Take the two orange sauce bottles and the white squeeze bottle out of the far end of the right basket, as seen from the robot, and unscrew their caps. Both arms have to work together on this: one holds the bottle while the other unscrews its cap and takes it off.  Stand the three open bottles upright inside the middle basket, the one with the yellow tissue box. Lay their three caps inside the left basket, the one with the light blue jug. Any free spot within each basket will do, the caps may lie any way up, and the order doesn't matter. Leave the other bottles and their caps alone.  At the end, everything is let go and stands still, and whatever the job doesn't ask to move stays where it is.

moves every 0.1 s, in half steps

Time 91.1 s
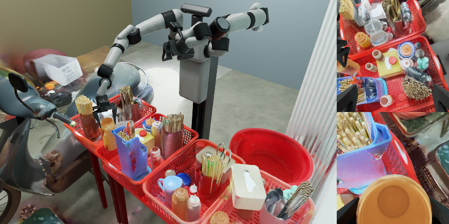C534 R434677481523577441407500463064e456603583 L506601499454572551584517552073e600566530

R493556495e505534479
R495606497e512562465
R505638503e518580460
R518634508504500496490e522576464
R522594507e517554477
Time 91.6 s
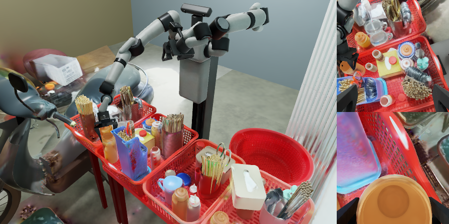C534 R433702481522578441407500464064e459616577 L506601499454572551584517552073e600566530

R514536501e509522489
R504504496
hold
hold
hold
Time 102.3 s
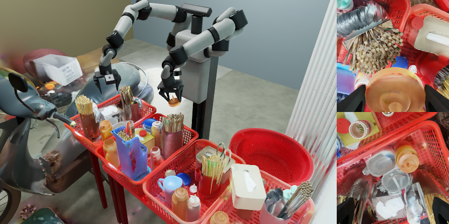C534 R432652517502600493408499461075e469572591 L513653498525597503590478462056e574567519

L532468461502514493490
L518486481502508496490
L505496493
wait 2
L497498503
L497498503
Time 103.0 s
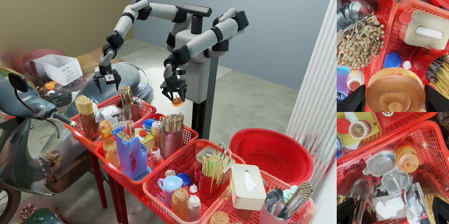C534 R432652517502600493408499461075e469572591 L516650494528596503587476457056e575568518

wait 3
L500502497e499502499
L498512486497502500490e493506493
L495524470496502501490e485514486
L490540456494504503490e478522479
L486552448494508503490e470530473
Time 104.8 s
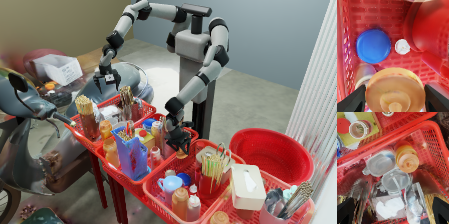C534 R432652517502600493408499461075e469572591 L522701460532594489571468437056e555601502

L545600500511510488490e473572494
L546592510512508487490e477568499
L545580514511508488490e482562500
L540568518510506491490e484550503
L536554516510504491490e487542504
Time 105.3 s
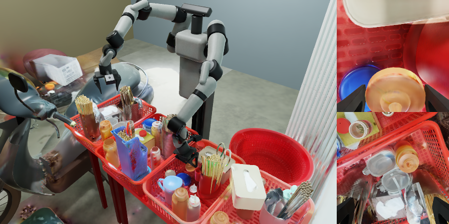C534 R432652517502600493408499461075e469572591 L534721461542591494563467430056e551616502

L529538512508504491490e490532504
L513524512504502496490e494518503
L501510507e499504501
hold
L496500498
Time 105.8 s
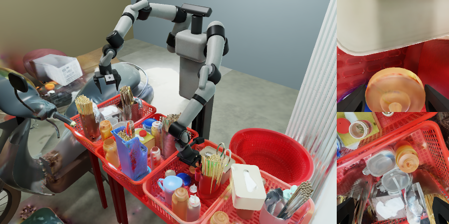C534 R432652517502600493408499461075e469572591 L538725463545589496561466428056e549621502

L496498498
L496498498
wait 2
L504524502
L511546503
L519560510
L519562515
L511542509
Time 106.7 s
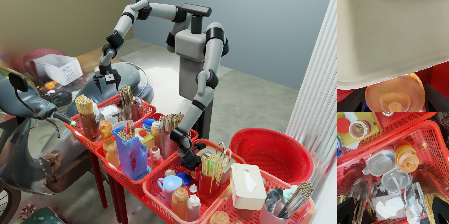C534 R432652517502600493408499461075e469572591 L541736464545589496561466428056e548627503

L505526506
L501510501500500500514
L500504500500500500511
L499500499500500500510
hold
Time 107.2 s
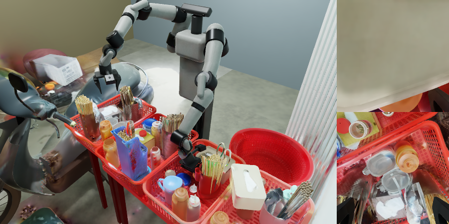C534 R432652517502600493408499461075e469572591 L541738464545589496561467428065e547630504

hold
hold
hold
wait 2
L497488500
L493478498
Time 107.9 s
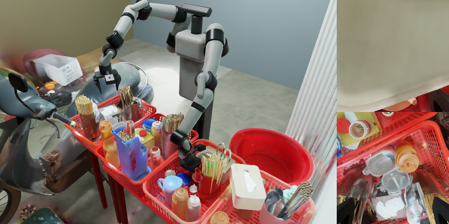C534 R432652517502600493408499461075e469572591 L540738465544590497561467428065e547629504

L488456495
L485436486
L487414485
L488402487
L492388491
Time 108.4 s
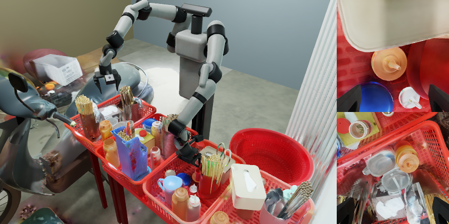C534 R432652517502600493408499461075e469572591 L536720464544590498561468428065e550616502

L495380494
L469390514
L446402532
L426418550501500501500
L419426554503498503500
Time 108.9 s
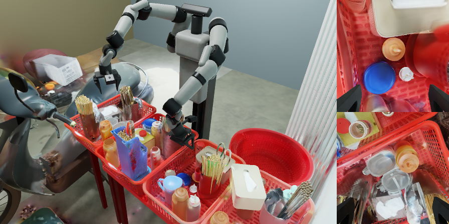C534 R432652517502600493408499461075e469572591 L525696472544590499563469429065e551600504

L440444541510486505500
L460460528518476505500
L473470518520472504500
L476476521520470504500
L467478527524472506500
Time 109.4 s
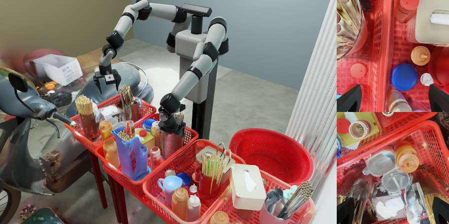C534 R432652517502600493408499461075e469572591 L514686479535591524580484442065e545598507

L463476528524472506500
L468476524521472505500
L472476523521470505500
L472476520524468506500
L473474518524470506500
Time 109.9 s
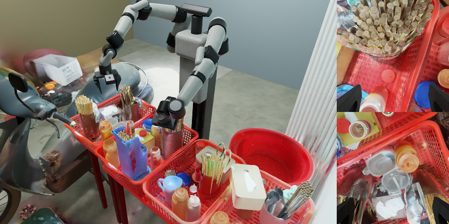C534 R432652517502600493408499461075e469572591 L504679485519585549593500464065e547602505

L469476522524470506524
L468474524524470506524
L466472519525470507514
L468472518525470507500
L468474518524470506500
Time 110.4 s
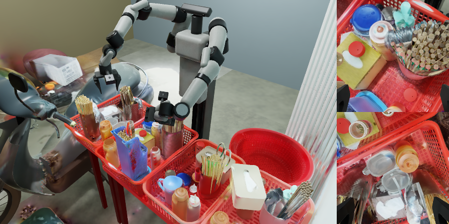C534 R432652517502600493408499461075e469572591 L495673490498573568599510491088e552601503

L465472518522470507500
L461468516524468508500
L462466515524468508500
L461466513524468508500
L460464512524470508500
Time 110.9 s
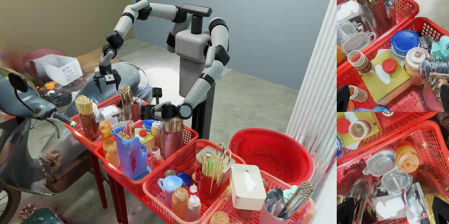C534 R432652517502600493408499461075e469572591 L485666494473557578596516522088e557600502

L460466512524470508500
L461468511522468507500
L461466511522468507500
L464468511522470507500
L464468511524470508500
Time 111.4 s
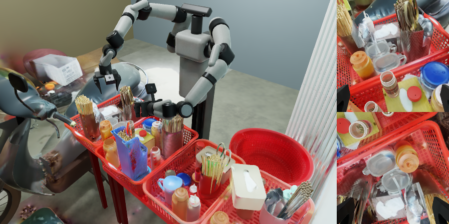C534 R432652517502600493408499461075e469572591 L473658497448538577585515550088e561598502

L463468512524470508500
L463468509524470506500
L463468509524470506500
L464470511522470507500
L467472511522470507500
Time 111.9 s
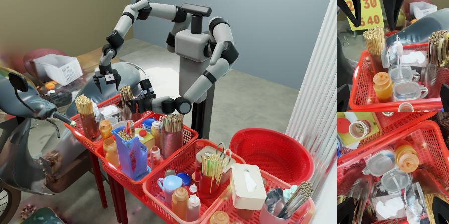C534 R432652517502600493408499461075e469572591 L463650500426518565567508574088e565596502

L471476507521474505500
L476478506517478504500
L481484503513484502500
L486486505510488502500e509502498
L493492501507492502500
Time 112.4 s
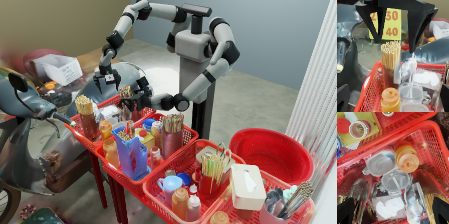C534 R432652517502600493408499461075e469572591 L457646501416509554554501584088e566595502

L500496503
L504504502
L503502503
L504502504
L504502504
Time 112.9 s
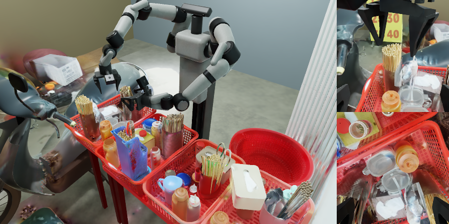C534 R432652517502600493408499461075e469572591 L457645501416508554554500584088e567596502

hold
hold
hold
R489526502500504500500e495512491
R464592505504508499500e480546469
R442666517509512498500e470586446
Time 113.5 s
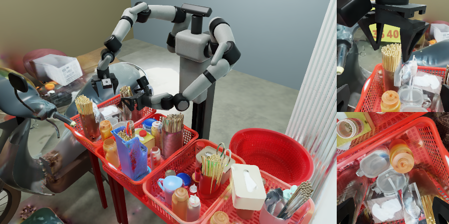C534 R426662518500600495406498465075e468576588 L457646501416508554554500584088e567596502

R443712529511512498500e468614437
R463694525508508500500e479610446
R487626509e491576465
R501552499e498532486
R499506493
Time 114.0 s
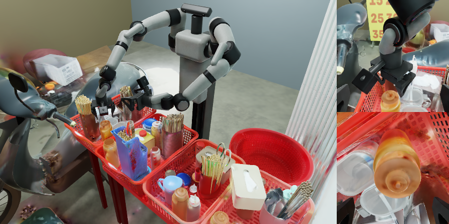C534 R419695523500600501405501470075e463595578 L457646501416508554554500584088e567596502

R496496496
R497498494
R499498496
hold
hold
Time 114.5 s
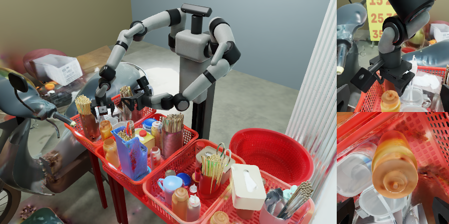C534 R419694523500600500405500470075e463596578 L457646501416508554554500584089e567596502

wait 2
R499512499
R499524499
R499532499
R504536499
R501532499
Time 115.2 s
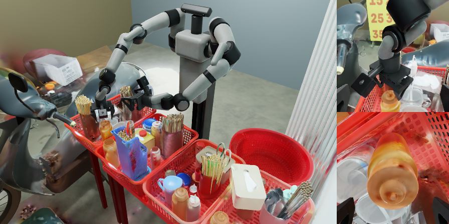C534 R418699522500600499405500470075e463599577 L457646501416508554554500584089e567596502

R500530497
R499532499
R501530499
R503526500
R501522499
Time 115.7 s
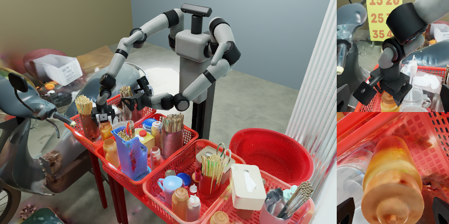C534 R418706522500600499405500470075e463604575 L457646501416508554554500584089e567596502

R499514499501498501460
R500506500501498501460
R501502499501498501460
R500502500501500501460
R500502500501500501460
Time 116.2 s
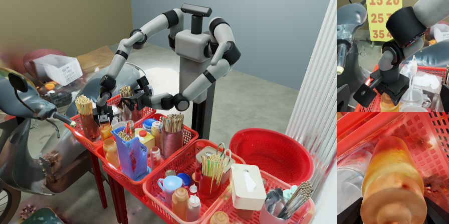C534 R418707522500600499405500470056e463605575 L457646501416508554554500584089e567596502

R500502500501500501460
hold
hold
R496484501
R493466501
R487438504
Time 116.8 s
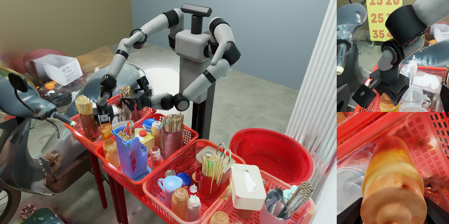C534 R419705521500600500405500468056e464603575 L457646501416508554554500584089e567596502

R481414503
R478394506
R484384506
R491378502
R494380500497506500490
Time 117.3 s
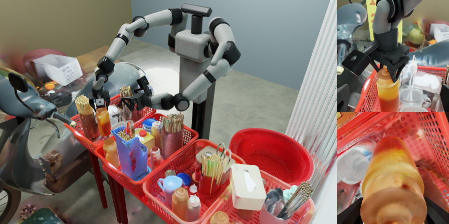C534 R417680521499600500405500469056e466588579 L457646501416508554554500584089e567596502

R501382499499510501490
R510386496499512501490
R542400481500512500490
R567416470499512499490
R584428459499508499490
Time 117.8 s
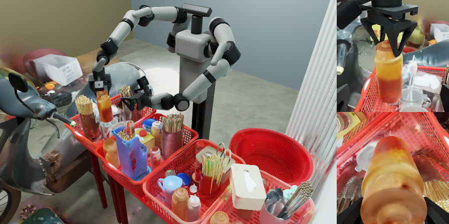C534 R425657518499600500402499479056e473576581 L457646501416508554554500584089e567596502

R592432455499508499490
R552456475e524478497 Le500500500
R517480492e501492504 Le500500500
R520476495501504501490
R514476501501506501490
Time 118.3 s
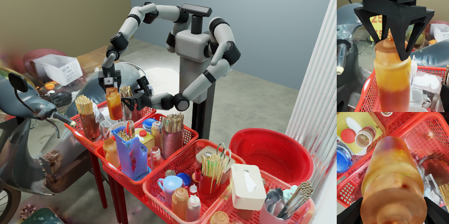C534 R437649513500600501402500482056e478573579 L457646501416508554554500584089e567596502

R510480493
R504490496
R503494500
R501494501
R501494501
R503496500
hold
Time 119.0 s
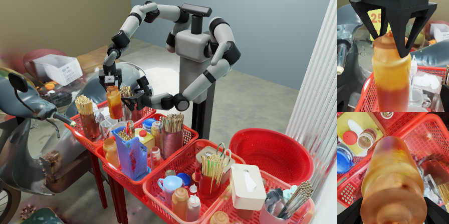C534 R438648512499600500402499482056e479572579 L457646501416508554554500584089e566596502

hold
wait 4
L486512505e486508499
L451540520499502499500e453532496
L413574543e417560497
L393588569e401576506
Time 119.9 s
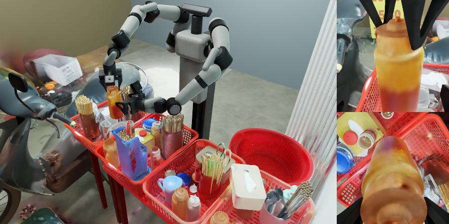C534 R438647512499600500402499483056e479572579 L447655505416510553553501584089e558602502

L399574579e406572515
L430544560e438548515
L467516527e473522508
L490504495
L496500487
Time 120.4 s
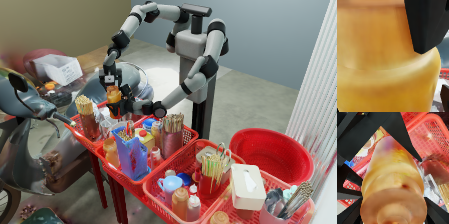C534 R438647512499600500402499483056e479572579 L435663516417508555556499583089e546611504

L498500491
L499500493
L498500491
L497500494
hold
hold
